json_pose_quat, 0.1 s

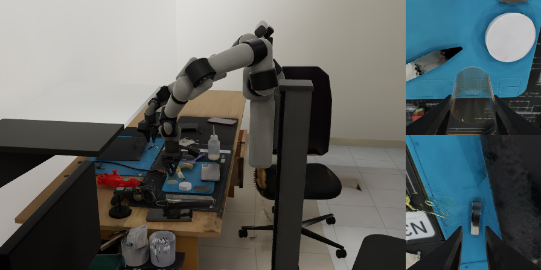R 505 -247 33, 1 2 -100, 99 -17 0, 24. L 326 120 48, 0 0 -100, 0 100 0, 42. Camera -39 1790 824, 13 -93 -34, -99 -14 0
{"right": {"position": [0.505, -0.247, 0.033], "rotation": [0.005, -0.764, -0.645, -0.008], "gripper": 0.024}, "left": {"position": [0.326, 0.120, 0.048], "rotation": [0.001, -0.002, 1.000, -0.001], "gripper": 0.042}}

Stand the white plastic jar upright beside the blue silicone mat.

{"right": {"position": [0.512, -0.249, 0.025], "rotation": [-0.001, -0.765, -0.643, 0.001], "gripper": 0.025}, "left": {"position": [0.325, 0.120, 0.048], "rotation": [0.002, -0.001, 1.000, 0.001], "gripper": 0.025}}
